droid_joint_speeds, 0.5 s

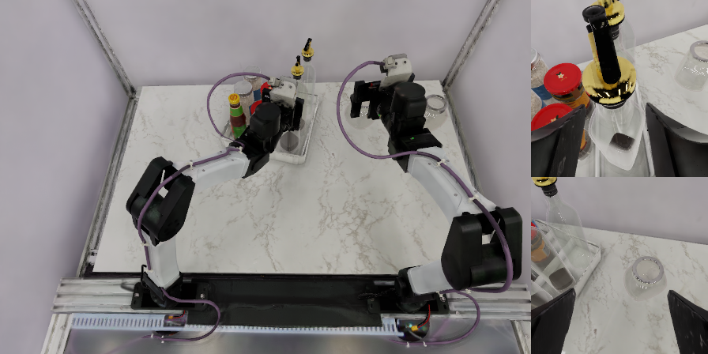R joints 9 82 61 10 0 0, 461 -220 268, 96 18 -19, 18 -98 0, 85. L joints -40 108 73 29 -19 1, 475 -11 219, 93 -34 -11, -35 -94 -5, 55. Camera -174 0 949, 49 6 -87, 2 -100 -5

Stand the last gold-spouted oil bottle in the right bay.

[0.00, 0.00, 0.00, 0.00, 0.00, 0.00, 0.00, -0.09, -0.37, -0.30, -0.04, -0.09, 0.00, 0.35]
